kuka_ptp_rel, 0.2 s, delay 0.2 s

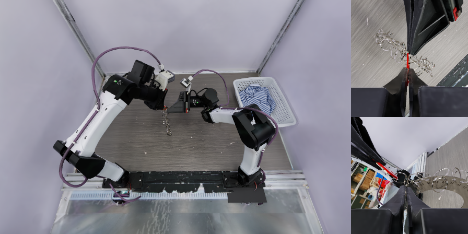R joints 30 110 58 70 -64 68, 283 56 233, -9 99 14, 59 17 -79, 3. L joints -33 88 102 -68 14 8, 271 88 285, 35 -51 -78, -73 -67 12, 3. Camera -112 15 856, 49 2 -87, 0 -100 -3

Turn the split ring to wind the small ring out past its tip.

R: PTP_REL {A1 0.06, A2 -0.36, A3 -0.10, A4 -0.71, A5 0.28, A6 -0.32}
R: GRIP(0.0)
L: PTP_REL {A1 -0.01, A2 -0.14, A3 -0.21, A4 0.23, A5 -0.01, A6 -0.28}
L: GRIP(0.0)
